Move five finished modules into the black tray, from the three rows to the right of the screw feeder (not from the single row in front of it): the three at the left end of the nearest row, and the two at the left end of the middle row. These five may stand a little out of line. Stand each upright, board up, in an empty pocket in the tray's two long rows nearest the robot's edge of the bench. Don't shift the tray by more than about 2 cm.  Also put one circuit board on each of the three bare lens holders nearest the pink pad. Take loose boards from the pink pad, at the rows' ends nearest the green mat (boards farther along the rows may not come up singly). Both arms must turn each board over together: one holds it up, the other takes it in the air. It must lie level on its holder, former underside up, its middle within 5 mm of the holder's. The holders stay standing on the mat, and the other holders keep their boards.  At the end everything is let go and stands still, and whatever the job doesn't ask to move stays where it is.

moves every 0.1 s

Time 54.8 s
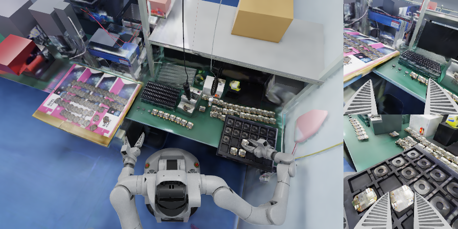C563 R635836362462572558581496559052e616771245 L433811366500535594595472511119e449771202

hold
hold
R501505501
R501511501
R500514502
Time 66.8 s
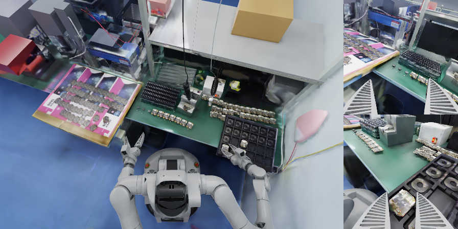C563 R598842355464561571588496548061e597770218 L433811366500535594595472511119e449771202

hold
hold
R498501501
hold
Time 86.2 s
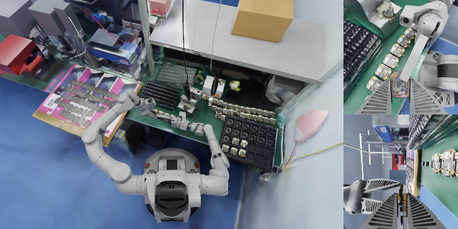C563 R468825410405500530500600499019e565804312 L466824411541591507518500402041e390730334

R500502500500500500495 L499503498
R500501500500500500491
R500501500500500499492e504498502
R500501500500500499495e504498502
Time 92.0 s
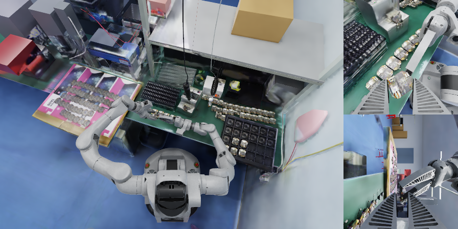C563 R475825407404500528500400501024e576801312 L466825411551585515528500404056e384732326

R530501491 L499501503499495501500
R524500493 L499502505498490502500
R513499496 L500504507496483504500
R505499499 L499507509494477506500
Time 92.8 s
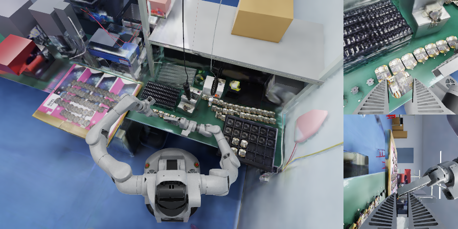C563 R483825405404500528500400501024e581801309 L465829417531592525570496428056e392737335

L497502509497486504500
L496499512498485503500
L497501510498485503500
L498504508498484503500
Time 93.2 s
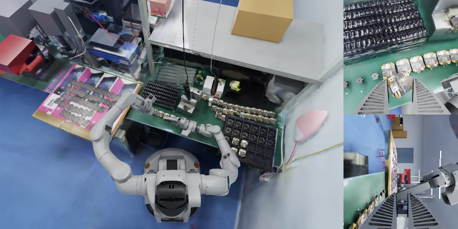C563 R483825405404500528500400501024e581801309 L463830421521594528584497446056e397735340

L499506508499483503500e511487509
L498504510500482503500e510482507
L497494515502482502500
L499496511502485502500
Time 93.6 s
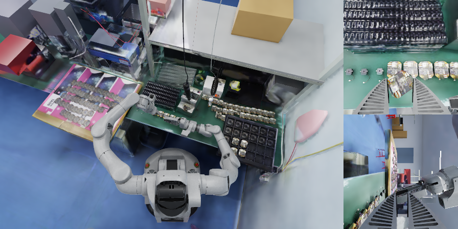C563 R483825405404500528500400501024e581801309 L462832423510595530595500468056e401731342

L500502505501486501500
L500503503501486501500e505487503
L499506502501486501500e508476504
L500494511504486500500
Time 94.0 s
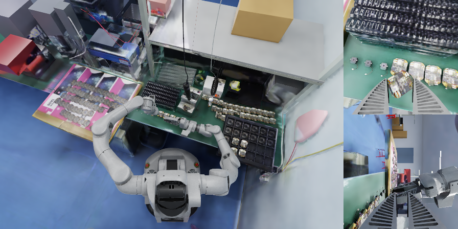C563 R483825405404500528500400501024e581801309 L460836424501595532599503489056e403727344

L502493511505486500500
L501498507505486501500e515472505
L501497508507482501500e521469506
L502495510509479500500
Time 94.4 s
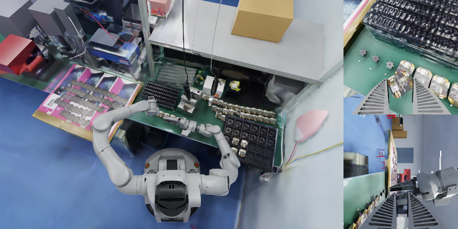C563 R483825405404500528501400501024e581801309 L458838425490593536599505514056e410718347

L502497509510477501500
L499502506509475501500e544481511
L501501507510476501500
L503501507510477501500
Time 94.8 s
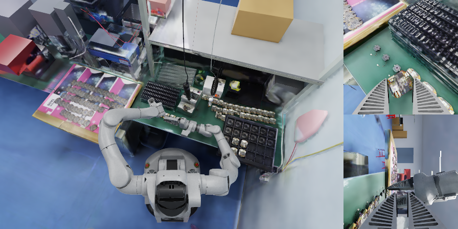C563 R483825405404500528501400501024e581801309 L456840427474587541587502549056e424712351

L501506501506482501500
L501504502505487502500
L501503500502494501500
L503501500
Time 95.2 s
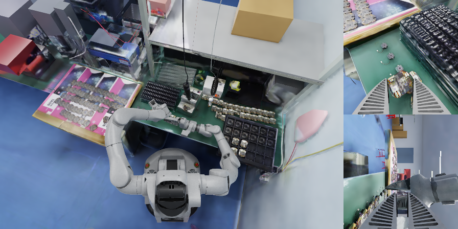C563 R483825405404500528501400501024e581801309 L456841427467585541579501562056e435713353

hold
hold
hold
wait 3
L493504508500499500500
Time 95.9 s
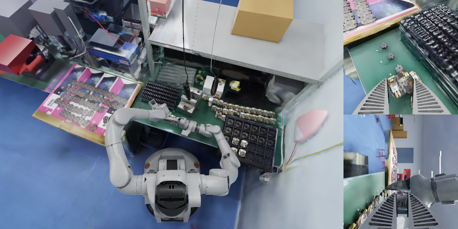C563 R483825405404500528501400501024e581801309 L456841428467585541579501562056e435714353

L486507516
L481511519500498500500
L480512521e491519503
L486514514e492520503
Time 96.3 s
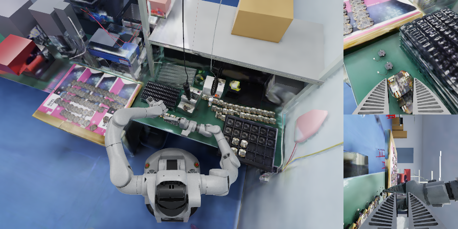C563 R483825405404500528501400501024e581801309 L450845436467585541577500563055e433718353

L490519504
L497513500
L501506501
L501502501
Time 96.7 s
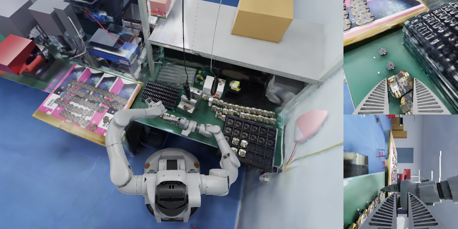C563 R483825405404500528501400501024e581801309 L448849436466585540577501564055e433722354

hold
L500499502
L500499502
L500499502
hold
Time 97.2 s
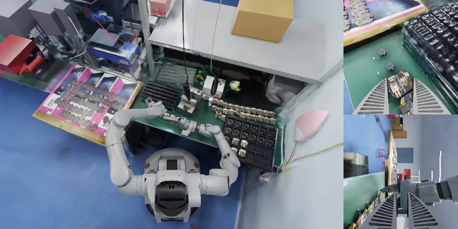C563 R483825405404500528501400501024e581801309 L448849436466585541577500564055e433722354

hold
hold
hold
L500500500500499500514
L500500500500499500511
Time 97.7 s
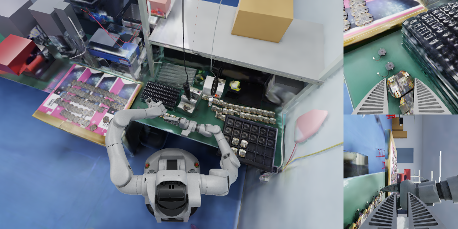C563 R483825405404500528501400501024e581801309 L448849436466585541577501563062e433722354

L500500500500499500506
hold
L500488500
L500477500
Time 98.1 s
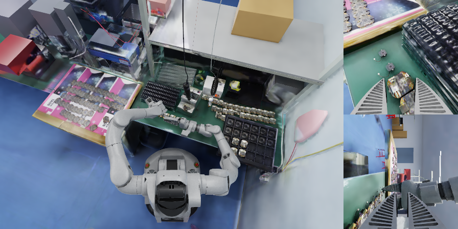C563 R483825405404500528501400501024e581801309 L448847436465585541577501564065e431720353

L483474496499503499500
L466476490498506499500
L448479489498507499500
L442481488499509498500
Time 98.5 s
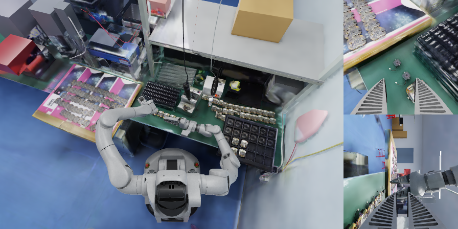C563 R483825405404500528501400501024e581801309 L436840433469586541581502558065e419712349

L438483486498509498495
L440483486498509498495
L440484487498509498494
L440486486498510497500
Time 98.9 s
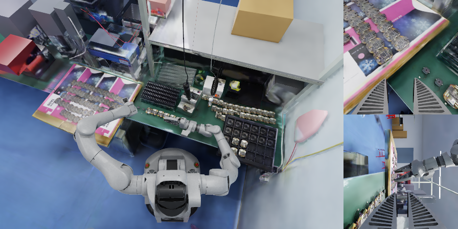C563 R483825405404500528501400501024e581801309 L408835425477588541590502544058e396704333

L439489486498510497500
L438490486498510498500
L438492485498510498500
L438494485497510498500e476508467
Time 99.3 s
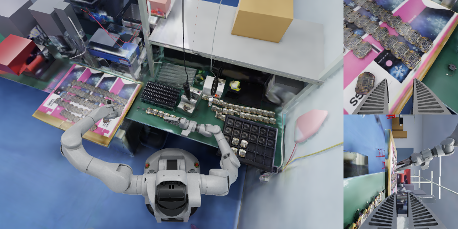C563 R483825405404500528501400501024e581801309 L386833419485590541595502531057e384703319

L443499486498508498500e482511476
L447508482497506498500
L462510487498503499500
L473511491
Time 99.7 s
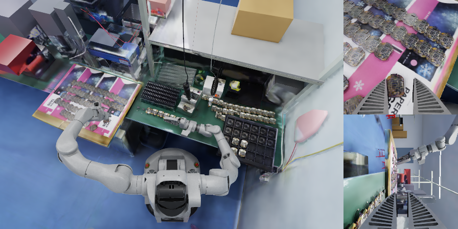C563 R483825405404500528501400501024e581801309 L365835414491591540598501521057e379707312

L487509494
L495504496
L499501499
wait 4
L499506499
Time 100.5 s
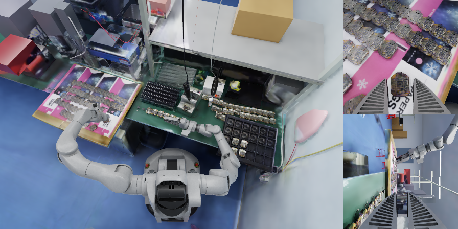C563 R483825405404500528501400501024e581801309 L363837412491591540598501522057e379708312

L499511499
L499512500
L499511501
L499508502
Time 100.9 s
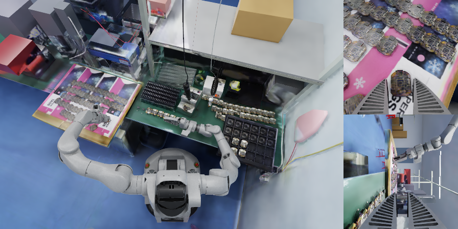C563 R483825405404500528501400501024e581801309 L363841412491592539598501522057e379709314

L500505502
L500501502
hold
L500500500
